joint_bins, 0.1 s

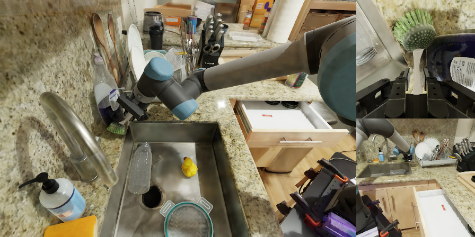R joints -159 -45 77 -154 -87 -95, 738 445 204, 47 24 -85, 76 38 53, 22. Camera 212 617 678, 57 -46 -68, -60 -80 4

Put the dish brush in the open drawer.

128 129 127 128 128 128 66
